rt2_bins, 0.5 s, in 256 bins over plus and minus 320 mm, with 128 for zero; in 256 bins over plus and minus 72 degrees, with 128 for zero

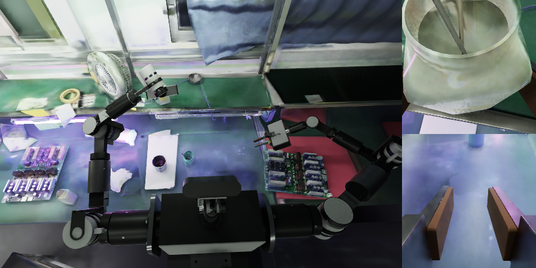R 436 -280 208, -3 82 -58, 100 3 0, 24. L 644 206 405, 70 12 -71, 18 -98 0, 56. Camera -179 34 1245, 55 -1 -83, -4 -100 -1

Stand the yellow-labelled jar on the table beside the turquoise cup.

0 128 128 128 128 128 128 174 102 115 128 127 129 128 112
